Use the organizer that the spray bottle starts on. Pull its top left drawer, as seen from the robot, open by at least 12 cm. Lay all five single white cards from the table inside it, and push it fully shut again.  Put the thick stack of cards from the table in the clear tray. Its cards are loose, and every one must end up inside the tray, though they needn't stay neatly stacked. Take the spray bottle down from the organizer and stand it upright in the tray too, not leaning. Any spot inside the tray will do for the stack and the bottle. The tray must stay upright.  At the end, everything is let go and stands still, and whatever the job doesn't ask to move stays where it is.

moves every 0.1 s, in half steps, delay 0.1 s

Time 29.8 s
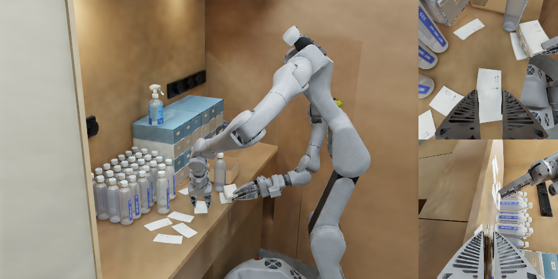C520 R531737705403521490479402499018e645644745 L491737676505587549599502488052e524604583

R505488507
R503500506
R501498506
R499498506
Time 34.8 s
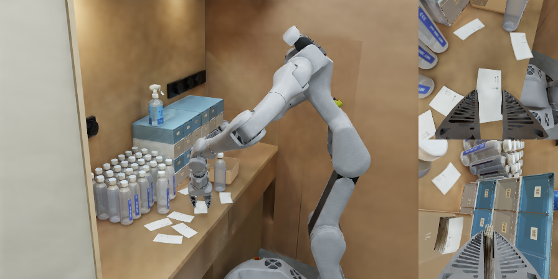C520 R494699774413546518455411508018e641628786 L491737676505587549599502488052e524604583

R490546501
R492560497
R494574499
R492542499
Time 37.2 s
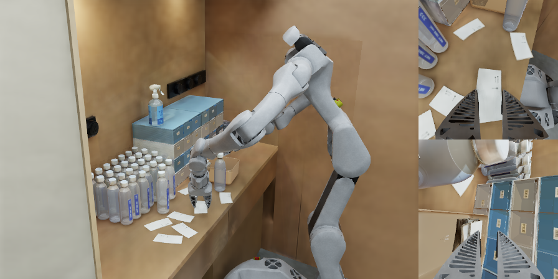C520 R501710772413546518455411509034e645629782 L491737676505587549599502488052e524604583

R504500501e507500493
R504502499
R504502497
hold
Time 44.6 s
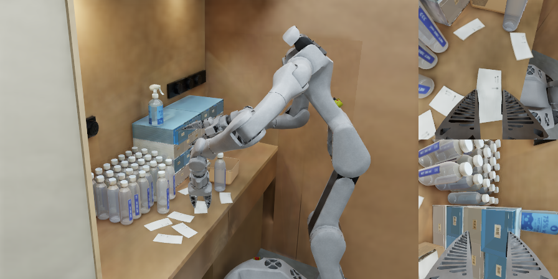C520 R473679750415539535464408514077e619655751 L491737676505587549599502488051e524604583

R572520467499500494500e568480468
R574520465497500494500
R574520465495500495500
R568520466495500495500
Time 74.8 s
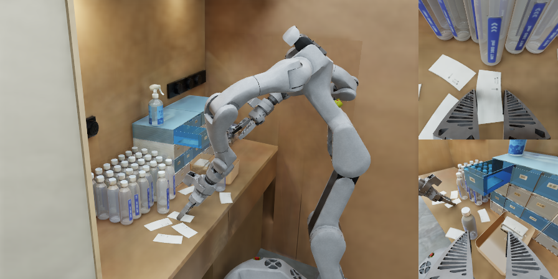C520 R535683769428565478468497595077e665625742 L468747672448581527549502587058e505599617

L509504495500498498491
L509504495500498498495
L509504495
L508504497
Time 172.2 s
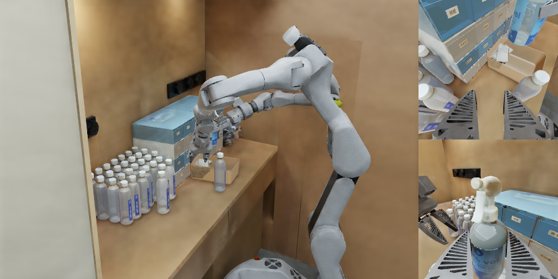C520 R501674768411535471469498595076e652636758 L486702725490577563599503512061e504578608

R534548513
R534546513
R540554514
R547566519
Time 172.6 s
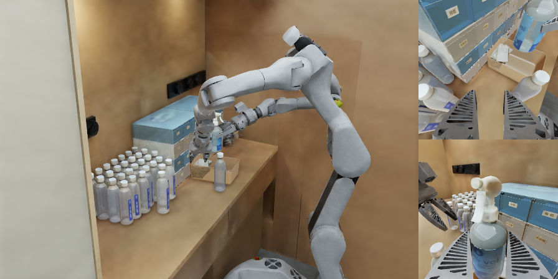C520 R507684773411535472469498595076e653636756 L486702725490577563599503512061e504578608

R534546511
R525548508
R525558508
R530570512
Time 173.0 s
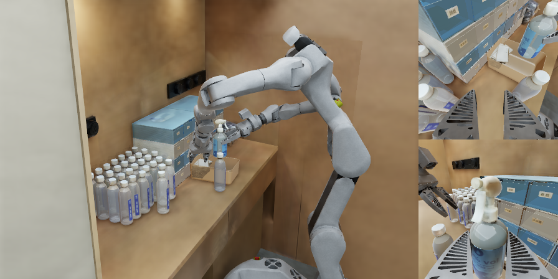C520 R514694776411535472469499595076e652637754 L486702725490577563599503512061e504578608

R519570507
R508574501
R501564496
R499564494
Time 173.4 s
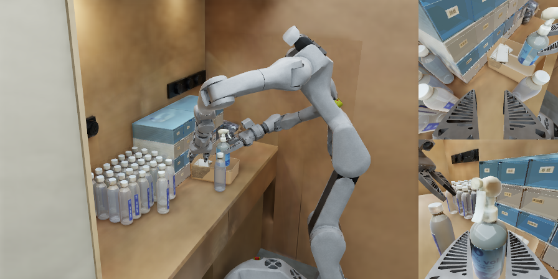C520 R517708778411536472469499595076e646642753 L486702725490577563599503512061e504578608

R499570494
R499564494
R499546494
R499536492
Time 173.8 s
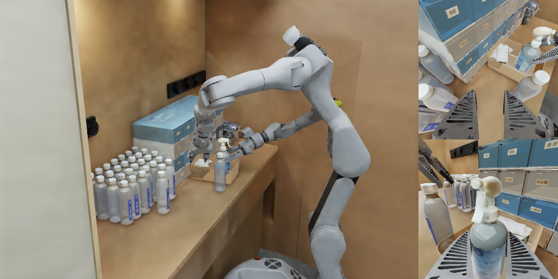C520 R517721779411536472470499595076e639647753 L486702725490577563599503512061e504578608

R501522490
R500508488
R500502488500498500532
R502502488500498500532
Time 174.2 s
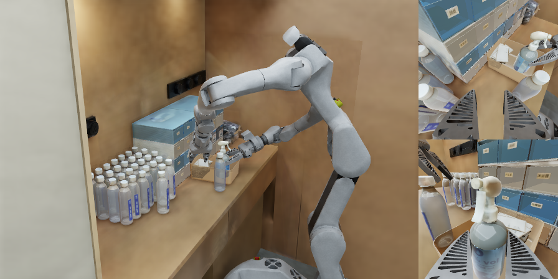C520 R517724779411535472470498595077e636648753 L486702725490577563599503512061e504578608

R503502490500500500529
R504506489500500498505
R505506491
R505508495
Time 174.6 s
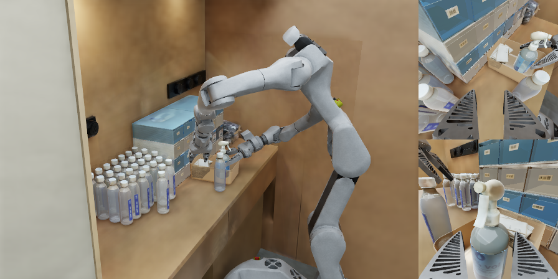C520 R516723778410535472469498595106e636648753 L486702725490577563599503512061e504578608

R506506497
R527488508
R551472517
R562460525
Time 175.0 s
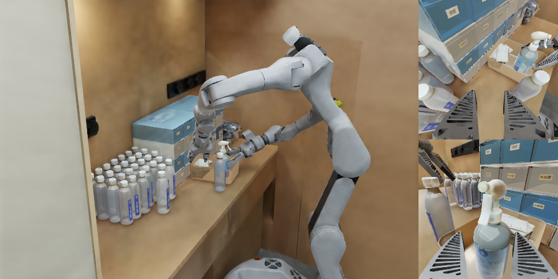C520 R520722778411535472469498595106e639647752 L486702725490577563599503512061e504578608

R562460523
R558442522
R553424519
R551414515
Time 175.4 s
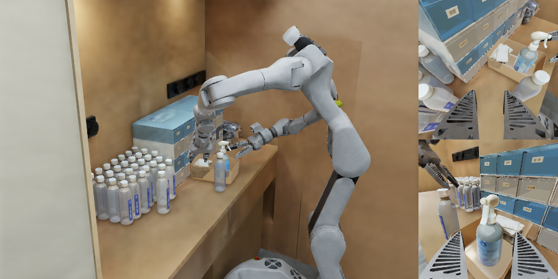C520 R531712783410535472470498595106e648640753 L486702725490577563599503512061e504578608

R550410513
R531446506
R514484498
hold
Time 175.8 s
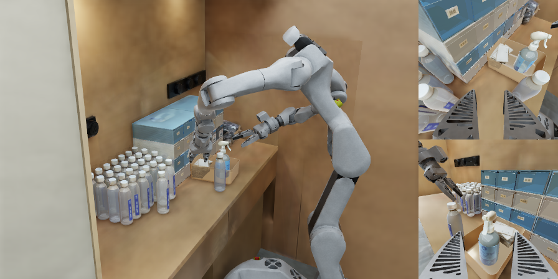C520 R538699785411536472470498595106e658631753 L486702725490577563599503512061e504578608

R498496500
R498496500
R498496500
hold
hold
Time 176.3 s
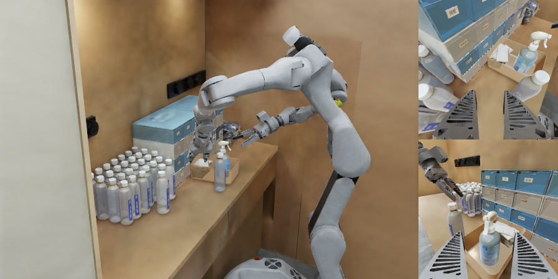C520 R538699785411536472469499595106e658631753 L486702725490577563599503512061e504578608

hold
hold
hold
hold
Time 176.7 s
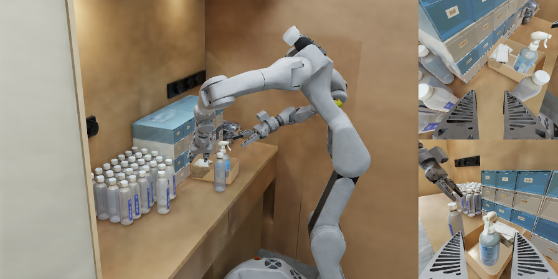C520 R538698785411536472469499595106e658631754 L486702725490577563599503512061e504578608

hold
hold
hold
hold
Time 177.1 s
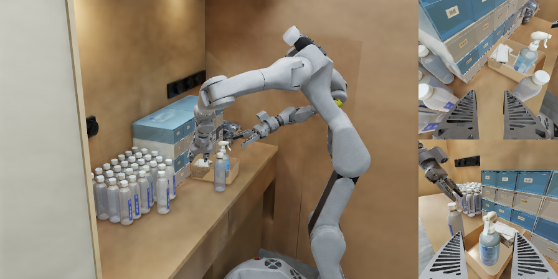C520 R538698785411536472469499595106e659631754 L486702725490577563599503512060e504578608

hold
hold
hold
hold
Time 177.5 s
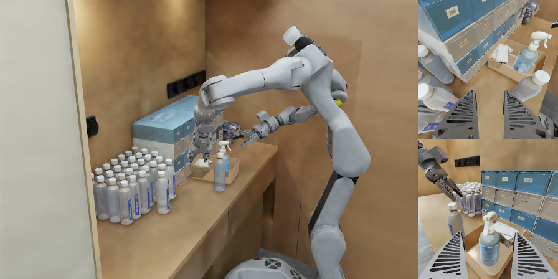C520 R538698785411536472469499595106e659631754 L486702725490577563599503512061e504578608

done
